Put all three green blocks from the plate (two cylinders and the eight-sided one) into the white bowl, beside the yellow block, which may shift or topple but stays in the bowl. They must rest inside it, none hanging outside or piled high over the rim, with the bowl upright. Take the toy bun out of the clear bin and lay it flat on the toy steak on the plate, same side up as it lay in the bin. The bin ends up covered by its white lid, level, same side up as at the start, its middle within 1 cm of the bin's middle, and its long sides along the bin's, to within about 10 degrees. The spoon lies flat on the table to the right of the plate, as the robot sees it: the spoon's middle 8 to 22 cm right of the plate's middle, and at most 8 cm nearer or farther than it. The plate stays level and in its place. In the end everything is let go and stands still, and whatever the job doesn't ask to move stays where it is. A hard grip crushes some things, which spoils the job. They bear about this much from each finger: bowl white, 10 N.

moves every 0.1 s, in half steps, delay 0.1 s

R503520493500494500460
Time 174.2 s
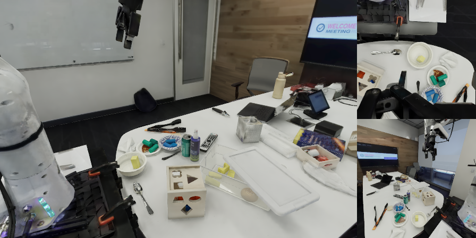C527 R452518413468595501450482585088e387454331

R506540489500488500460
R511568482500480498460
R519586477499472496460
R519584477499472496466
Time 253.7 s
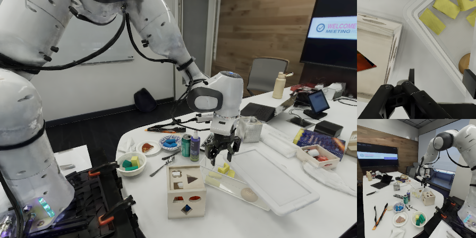C527 R544624395501600501594499533068e451483387

R587532474496490503500
R579532477496490503500
R574532480496490503500
R566532483496492503500
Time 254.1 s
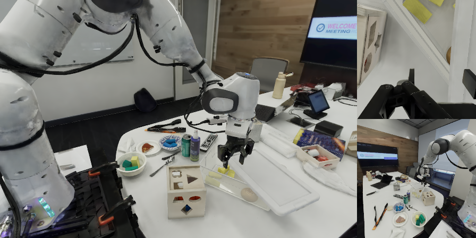C527 R554624392501600501594499533068e457488386

R557532487496492503500
R547532489496492503500
R541532489496492501500
R537532490496492501500
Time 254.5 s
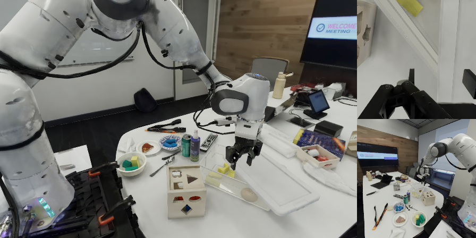C527 R561624391501600501594499534068e461492385

R535530488496492503500
R533530489498492502500
R534530486498492502500
R529530489498492502500
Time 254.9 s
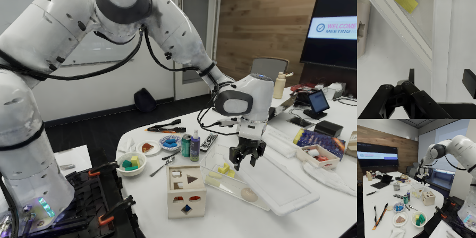C527 R564624390501600500594499534068e462494385

R523528490498492502500
R517528493496492503500
R513528494496492503500
R511528494496492503500
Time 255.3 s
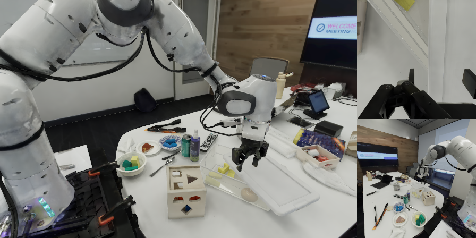C527 R566625389501600501594499534068e463495385

R511528494498494502500
R511526494498494502500
R509518494
R506508497
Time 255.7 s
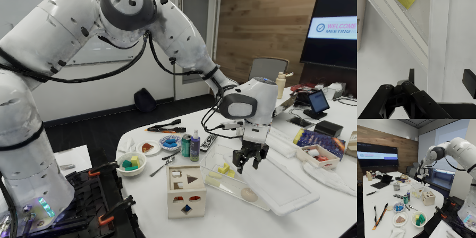C527 R566628389500600500593500536068e465497384

hold
R499496504
R496494503
R496496501
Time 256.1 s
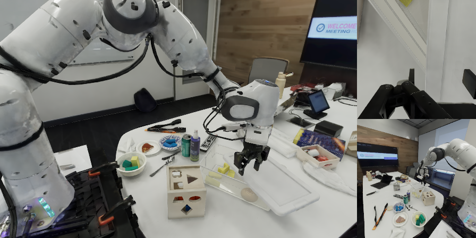C527 R568629389500600499593500537068e466499384

R496496499
R496496499
R496496499
R496496499
R496496499
R496496499
R496496499
R496496499
R496498499
R496498499
R496498499
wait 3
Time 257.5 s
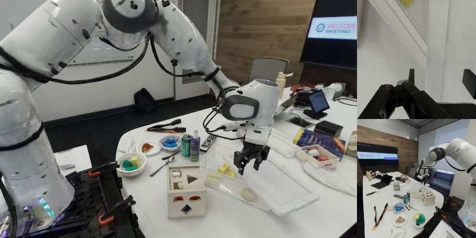C527 R567628389500600500593500537068e466498384

hold
hold
R502514502500500500482
R505526503500500500482
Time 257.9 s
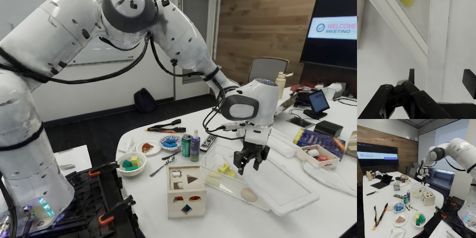C527 R567628389500600500593500537067e466498384

R507526503500500500485
R509532503500502498494
R512536500
R514538500
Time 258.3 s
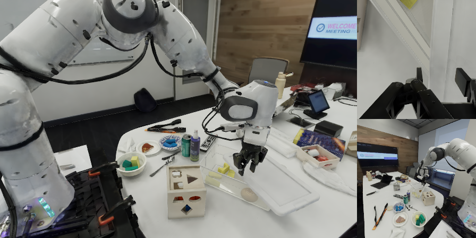C527 R566629389499600499593501537050e466499384

R516540501
R520536501
R525536502
R527536502501502494500
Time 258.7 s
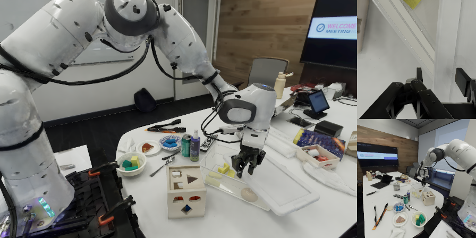C527 R564632389498600499593503538050e466500385

R527534504503502493500
R529530504503502493500
R529524504503502493500
R529520504503502495500
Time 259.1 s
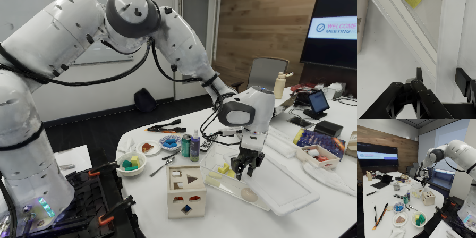C527 R564634388498600498593503538050e467501385

R529520505503502495500
R529520505503502495500
R525518504
R519516503
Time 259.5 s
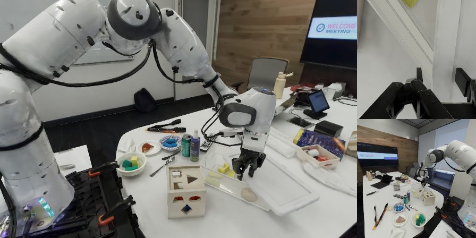C527 R566635389499600499593502537050e468502384

R511508502
R505504503
R498504502
R496504501
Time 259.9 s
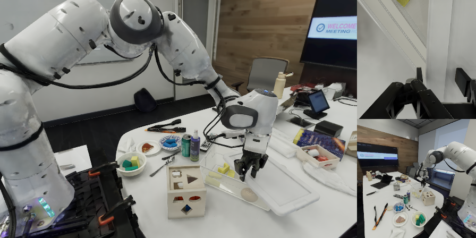C527 R568636389500600500593500537050e469504384

R496504501
R496504501
R496504501500500500460
R496504501500500500460
R494504499498500500460
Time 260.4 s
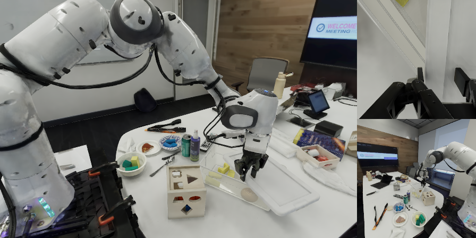C527 R569636389501600500593499536043e469504384

R491506497498500502462
R489508496498500502471
R489508496498500502476
R489508496498500502477
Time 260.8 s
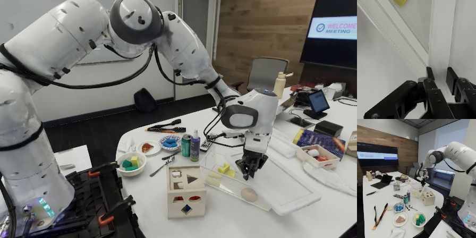C527 R569636389501600500593499537023e469504384

R489508496498500502477
R489508496
R489508496
R489508496
R489508496
R489508496
R489508496
R489508496
R489508496
R489508496
R489508496
R489508496
R489508496
R489488496
R489468496
R489434496
R487398496
R454378489
R414372483
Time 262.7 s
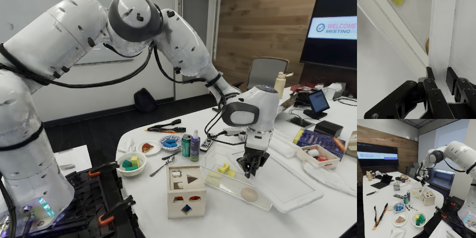C527 R571631390503600500593498537023e467501384

R379402477497502507490
R358432474499500508490
R354458471499500506490
R384470472
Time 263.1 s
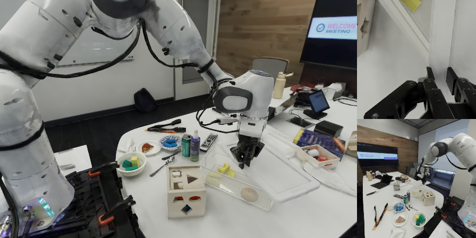C527 R560621389501600500593499536023e460490384

R388472471
R388470471
R380468470
R399468477
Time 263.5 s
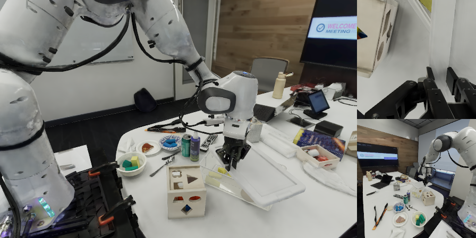C527 R548622386500600500593500536023e454482383

R395468478
R393468476
R382470474
R402470479
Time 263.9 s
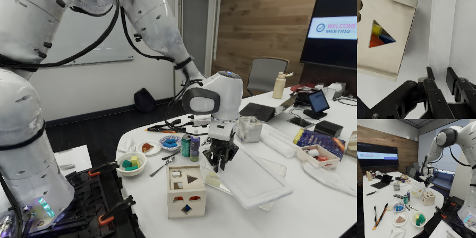C527 R536622384500600499593500536023e449476382

R396470480
R392470481
R381472476
R400474481
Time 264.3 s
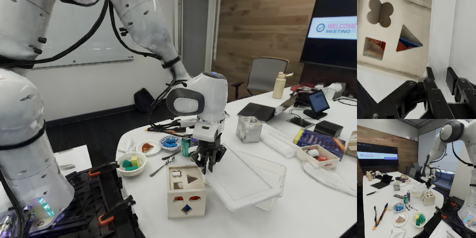C527 R525621381501600499593500536023e443471379

R396474484
R394474484
R384476482
R401476487
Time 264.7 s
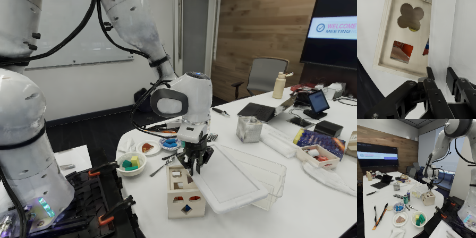C527 R513621378501600498593500537023e438467376

R397482488
R395486488
R395490486
R410490492
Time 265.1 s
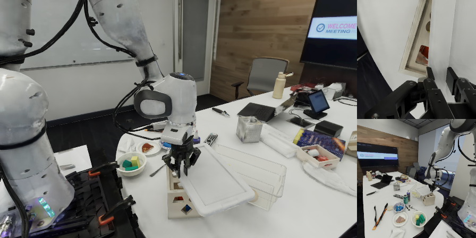C527 R502621376501600498593500538023e434463373

R429502497
R446512503506504501490
R456518505
R465520499
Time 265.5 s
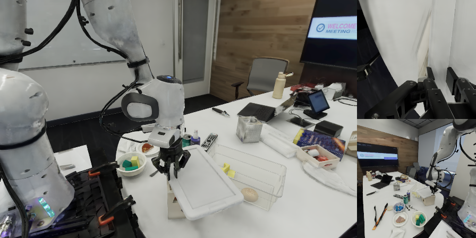C527 R494623375501600498593500537023e433462372

R473520494
R478514491
R483512493
R487512494
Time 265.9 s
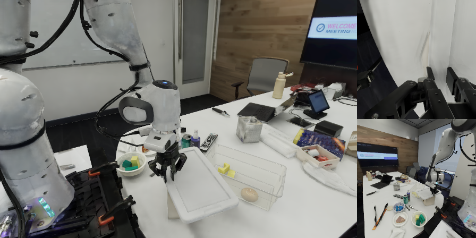C527 R491627375500600499593500536023e435463373

R489514498
R491516497
R494510499
R496506499
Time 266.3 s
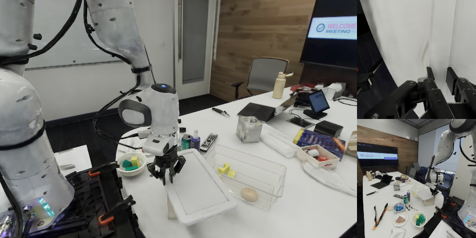C527 R491629375500600500593500536023e437464373

R495500497
R493500497
R493500497
R493500497
R493500497
R493500497
R493500497
R493500497500498500525
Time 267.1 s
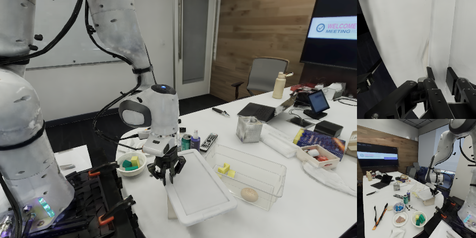C527 R491629375501600500593499536023e438465373

R493500497500498500525
R493500497498498500525
R493500497498500500517
R494498499500500500509
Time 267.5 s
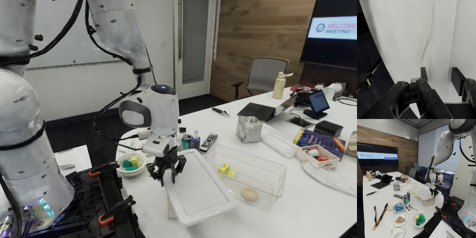C527 R491629375501600500593500536043e438465373

R496498499
R496498499
R496498499
R496498501
R496498501
R498496500
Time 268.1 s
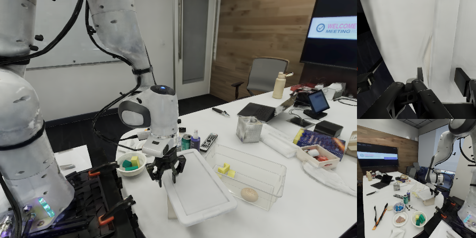C527 R490630375501600499593500537048e438465373

hold
R500476502
R500456502
R511432506500490502500
R515414516503480504500
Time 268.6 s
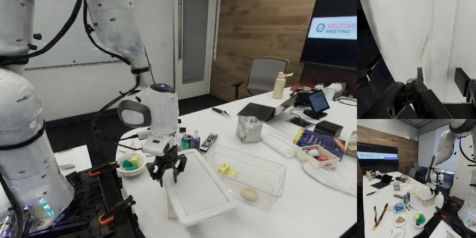C527 R492627374502600498592499538048e436464373

R528424524505470505500
R539442528505462505500
R546468525503458508500
R560484521501452506500
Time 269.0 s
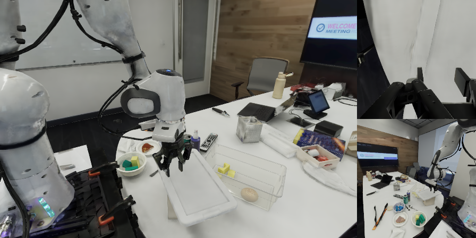C527 R497618377503600500585498553048e430459367

R567496516499448506500
R571504511497448505500
R568510509495448505500
R566514510493446505500
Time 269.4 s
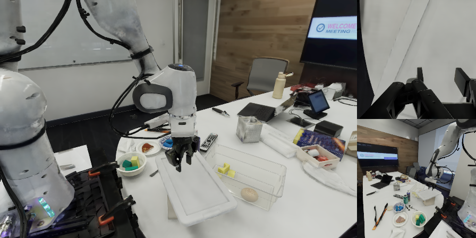C527 R506615380503600502569496572048e432460367

R565516512493446507500
R565516512493446507500
R566514510493446507500
R566514508495446505500
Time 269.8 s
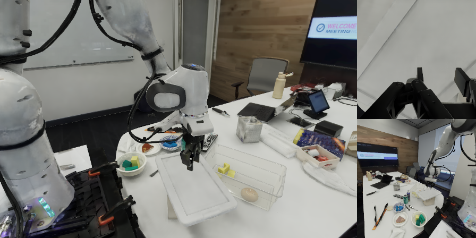C527 R514615383503600502547497588048e437463369

R564514508495446505500
R562514508495446505500
R562514508493446507500
R562514508493446507500
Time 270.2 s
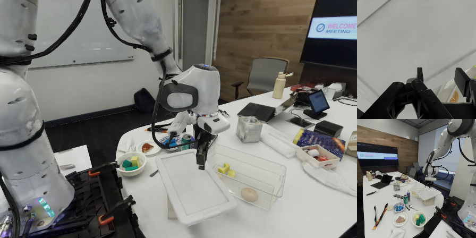C527 R523616385503600502522497598048e442466370

R564514510495446505500
R564514508495446505500
R564516508495446505500
R564514508495446505500
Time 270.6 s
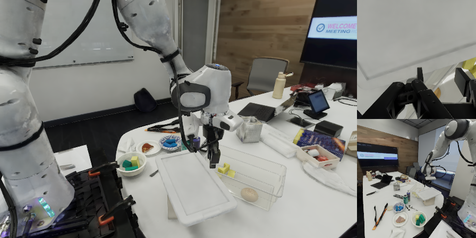C527 R531616387503600502495498600048e447469370

R564514510495446505500
R566516510493446507500
R566516510493446507500
R570516509493446505500
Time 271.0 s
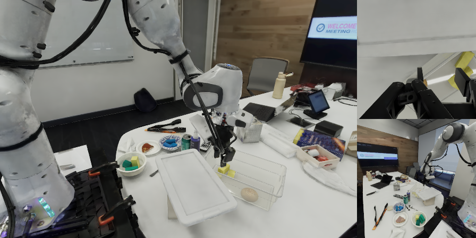C527 R539616389503600502469498595048e452472370

R572516509495446505500
R572516509495446505500
R577518510495446505500
R579518512495446505500
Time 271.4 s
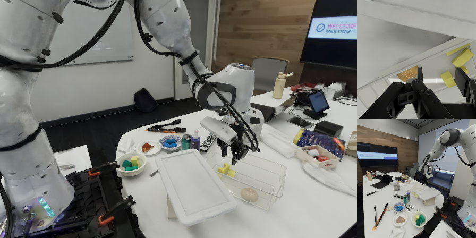C527 R548616392502600503444499583048e457477370

R560518507495462505500
R556518505493468505500
R551516504493470505500
R552514506493470505500
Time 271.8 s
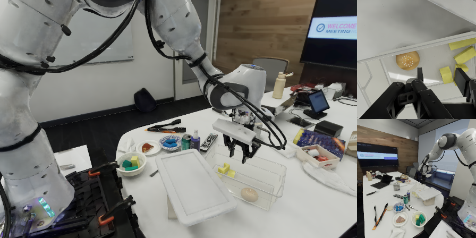C527 R556617393502600503429499570048e462482369

R547514505495474505500
R541514502495478505500
R534516499495482505500
R530514497493484505500
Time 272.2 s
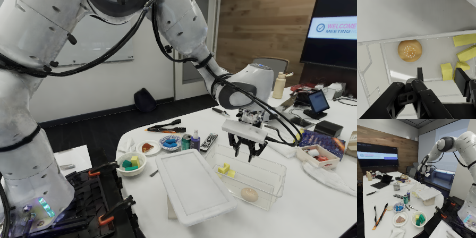C527 R562617395502600503421499561048e465486369

R528514498493486505500
R526512498492488503500
R526512498494488503500
R519512495495490505500
